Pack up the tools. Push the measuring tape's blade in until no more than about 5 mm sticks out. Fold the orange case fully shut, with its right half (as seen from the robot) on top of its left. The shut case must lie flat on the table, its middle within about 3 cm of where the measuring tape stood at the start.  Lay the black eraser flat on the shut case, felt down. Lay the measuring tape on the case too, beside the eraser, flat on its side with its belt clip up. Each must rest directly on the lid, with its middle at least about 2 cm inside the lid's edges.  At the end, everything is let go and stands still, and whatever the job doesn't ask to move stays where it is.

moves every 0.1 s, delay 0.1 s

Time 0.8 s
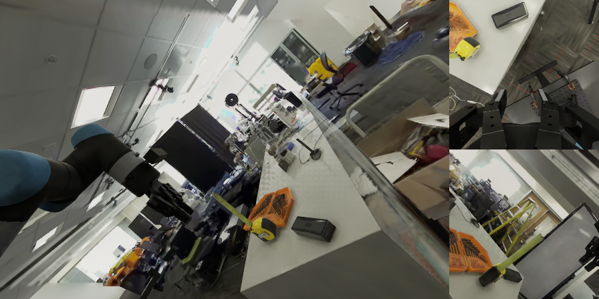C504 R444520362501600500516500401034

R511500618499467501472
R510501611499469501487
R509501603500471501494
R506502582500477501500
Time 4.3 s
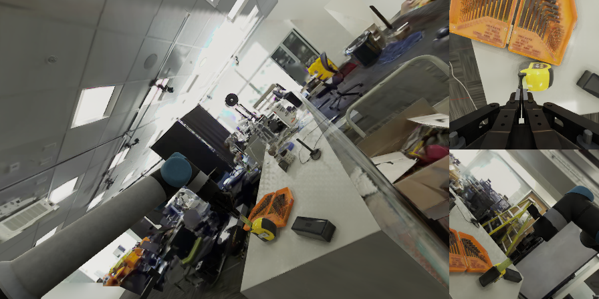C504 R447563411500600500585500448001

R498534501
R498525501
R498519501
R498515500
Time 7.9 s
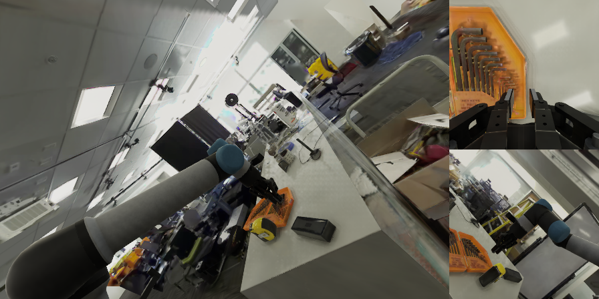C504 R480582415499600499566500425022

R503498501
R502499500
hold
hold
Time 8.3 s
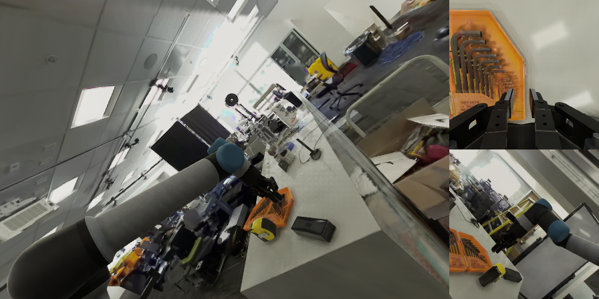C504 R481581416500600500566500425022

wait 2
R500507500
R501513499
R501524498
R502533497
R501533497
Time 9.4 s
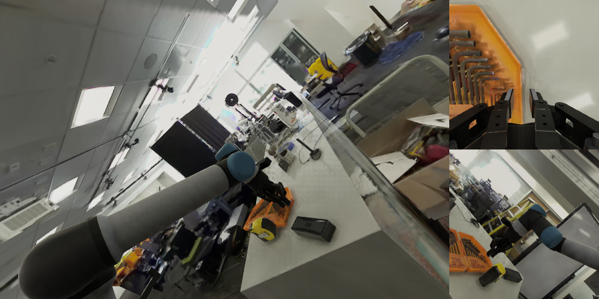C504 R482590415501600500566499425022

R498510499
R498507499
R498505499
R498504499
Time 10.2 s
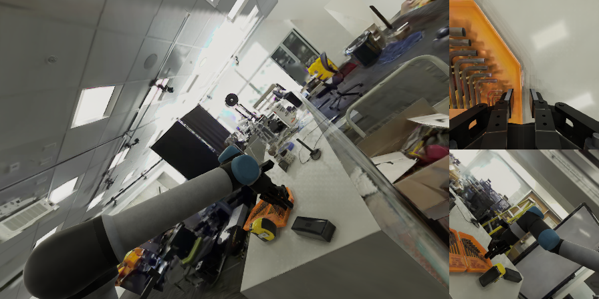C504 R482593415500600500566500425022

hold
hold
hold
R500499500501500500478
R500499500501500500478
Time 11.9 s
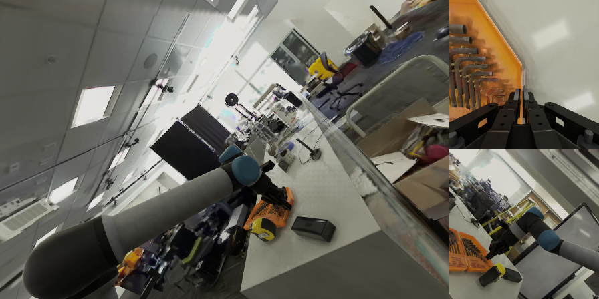C504 R482593415500600500566500425003

R508479501487501489497
R514469500481501483497
R528458494473501476497
R539451489467500471497
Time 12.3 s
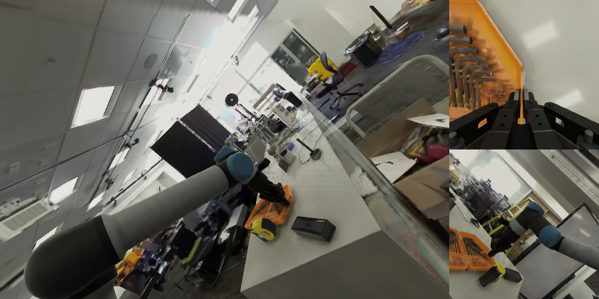C504 R484589415508599490566488425003

R547447478462500467497
R551445470460500465497
R548447465458500463497
R543450463457500463497
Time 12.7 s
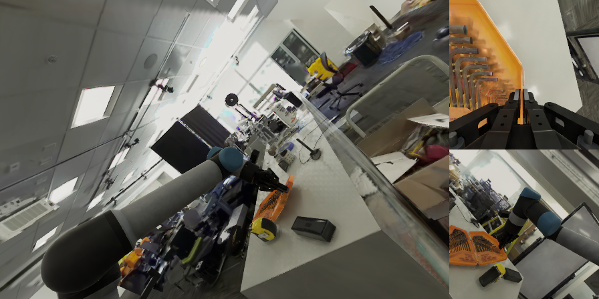C504 R494577409532587462557450435003

R531456472457500463497
R520462482457500463497
R507471497462500467497
R498479509466499471497
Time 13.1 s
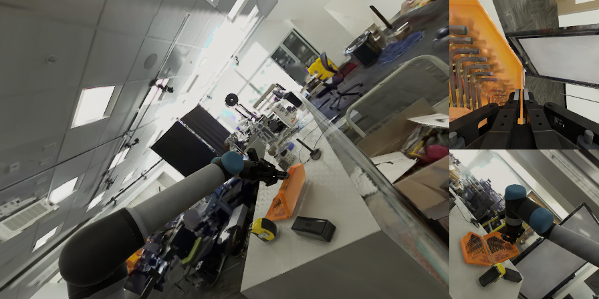C504 R502565401554554436535416459003

R492487517472498476497
R488493520477498480497
R487497521481498484497
R487500520484498486497
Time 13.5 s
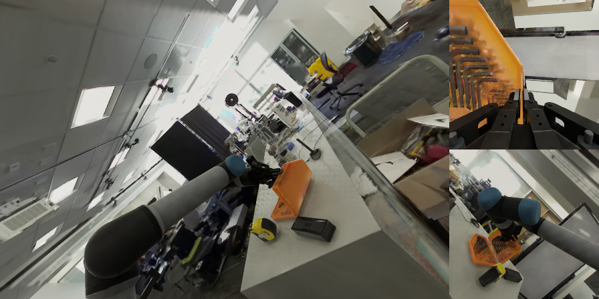C504 R501561403562524425515403482003

R488502518486498488497
R488503517487499489497
R485503519490499492497
R482504522492499494497
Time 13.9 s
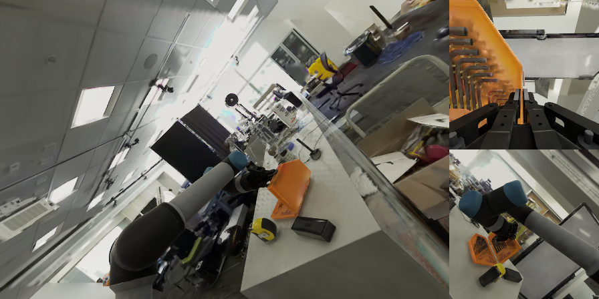C504 R498560408565508424505400494003

R480504524495499496497
R478505526496500498497
R477507527
R476508527
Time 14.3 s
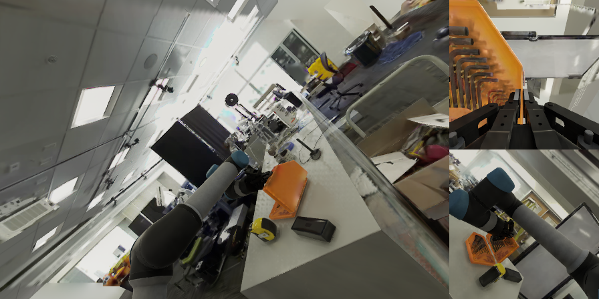C504 R494559413565501424501400499003

R476510527
R476512527
R478513525
R479513523
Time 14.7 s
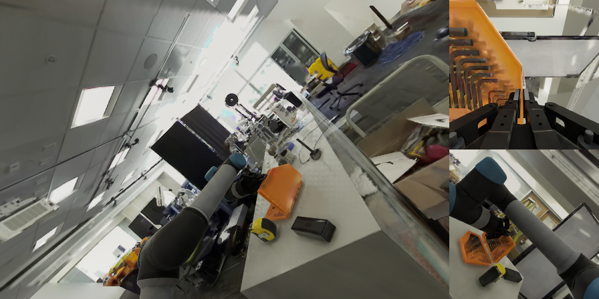C504 R488560419565500424500400500004

R484513517
R489513512
R493512507
R496512504
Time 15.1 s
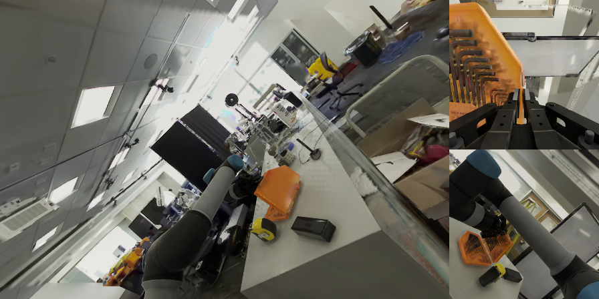C504 R485560424565500424500400500005

R497511502
R498511501
R498511501
R499511501
R499511501
R499511501
R499511501
R499511501
R499511501
R499511501
R495511504499497500494
R492511508499494500494
R489511512499493500494
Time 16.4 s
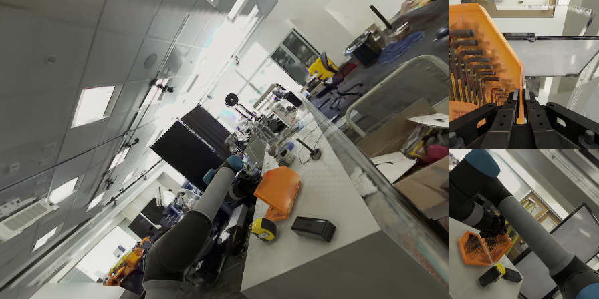C504 R484560424566500425500400500006

R487512514500492500494
R489511512500494500494
R492510509500496500494
R495509506
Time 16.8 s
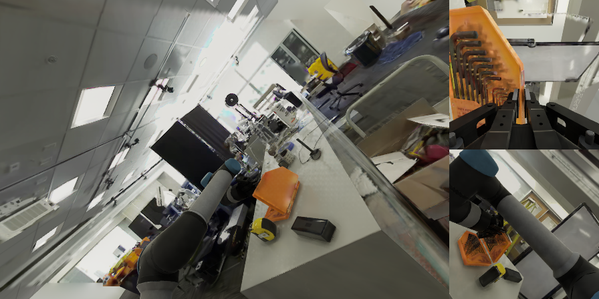C504 R481561427570500428500400500006

R497509503
R499508502
R499508501
R500508501
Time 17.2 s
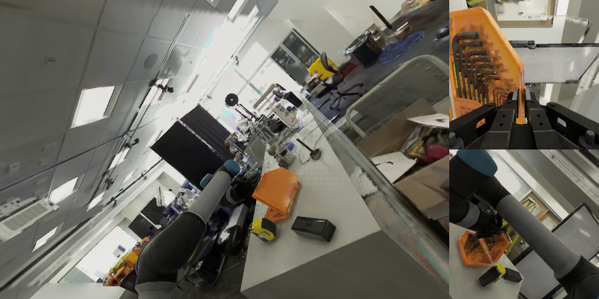C504 R481562428571500429500400499007

R500508501
R500508501
R500508501
R500508501
R500508501
R500508501
R500508501
R500508501499499501514
R500508501499499501507
R500508501499499501507
R500508501499500500507
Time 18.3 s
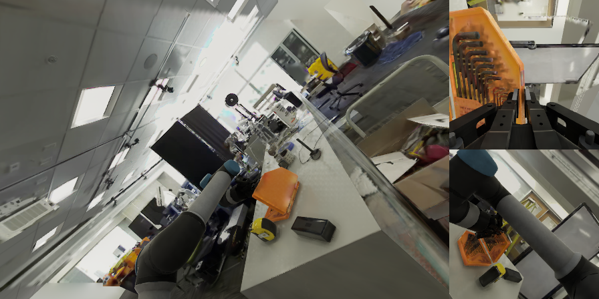C504 R480562428571500430500400499008

R500508501
R499507501
R499506500
R499505500
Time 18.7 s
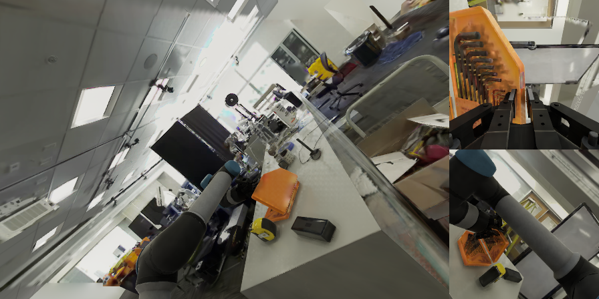C504 R480562428571500430500400500014

R500504500
R500504500
R500504500
R500504500
R500504500
R499499500500501501511
R499493500500502501511
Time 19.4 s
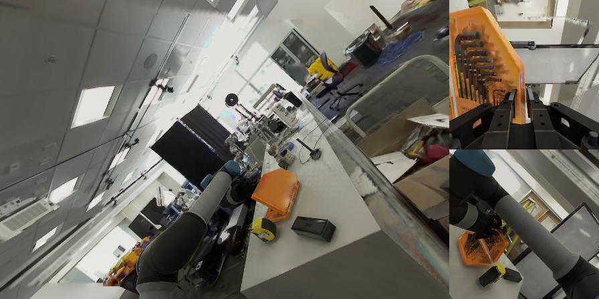C504 R480562428571500430500400500014

R496493502503502504514
R494493504506502507514
R491498507510502510511
R489502509514501513505
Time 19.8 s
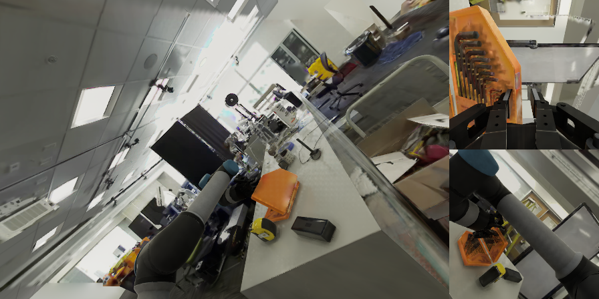C504 R480561429570503429502400498025

R487508511517501517507
R486513513520500519506
R484522515525500524507
R483529517529499528506
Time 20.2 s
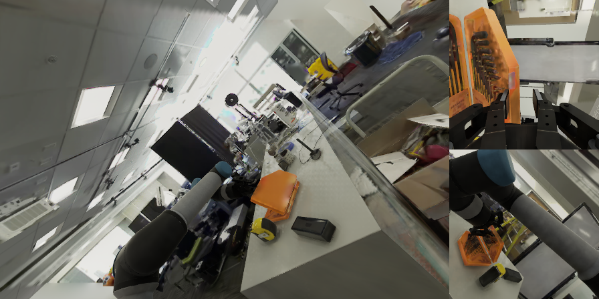C504 R477564431567521429515402485031

R482537518531499529510
R482544519531498529508
R485544517524498522510
R488542515517498515509
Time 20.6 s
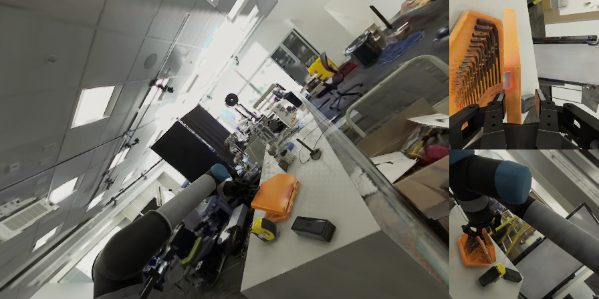C504 R473573435558552438536414463037

R489533514510499509506
R489524513505499504500
R487515514502500502500
R484509515
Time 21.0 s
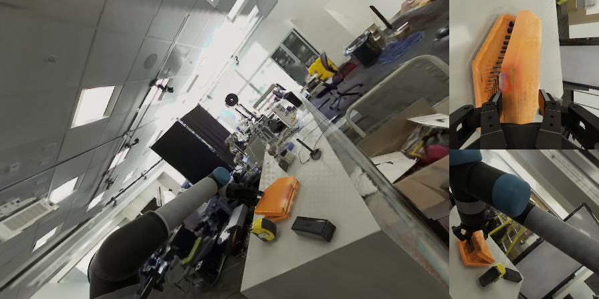C504 R470581439554564445544423454045

R484504516
R484501516
R488500512
R492500508
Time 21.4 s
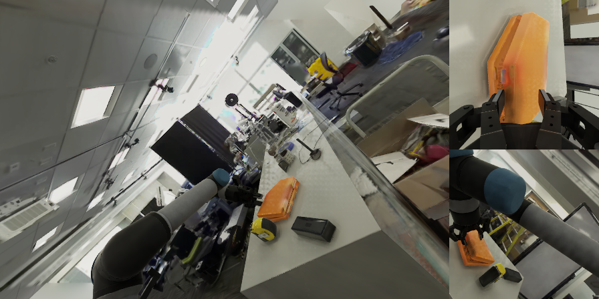C504 R466582442553564445545423454045

R495501505
R497501503
R498501502
hold
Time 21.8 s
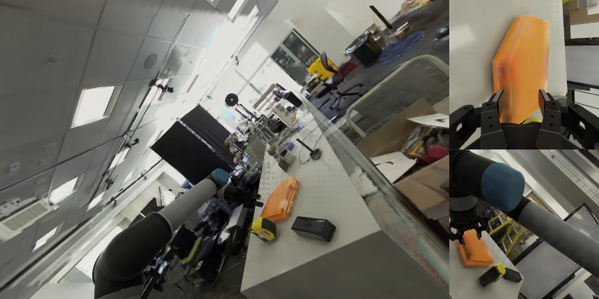C504 R465582444553564445545423454045

hold
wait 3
R502497497501497502500
R503493494501495504500
R505483487502487510500
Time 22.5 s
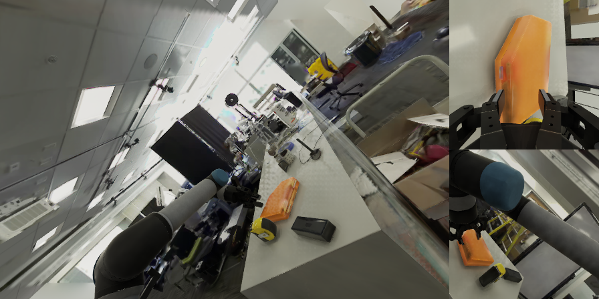C504 R464582444553564445545424454045

R507473480502481515500
R511465467504472521530
R514460456504465526530
R519468439505460530530
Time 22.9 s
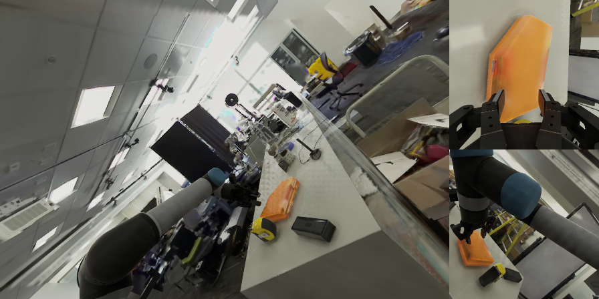C504 R466578440552572454560431460045

R523477426506457531530
R526490414506457532521
R528500407506457531506
R529506402506457531500
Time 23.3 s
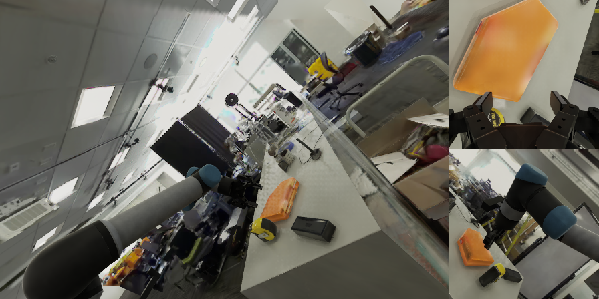C504 R472572424543586473586452483075

R529510400507458530500
R528512400507459530500
R527512401507460529500
R524511410506464526500
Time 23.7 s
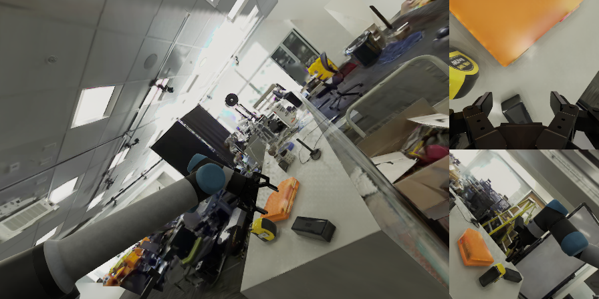C504 R479574400524596490596477514075

R521510419506468524500
R516507437504475518500
R512505452503481514500
R507503469502488509500
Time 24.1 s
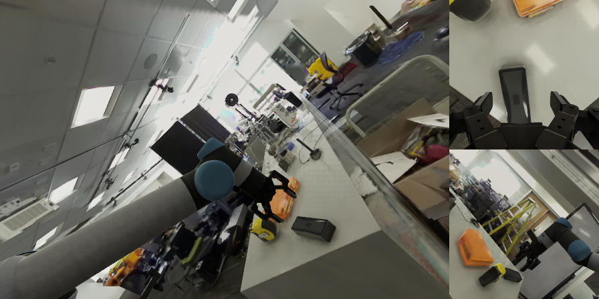C504 R485577381506600498592495539075

R503501481501493505500
R502499489501496502500
R501498494
R500498497
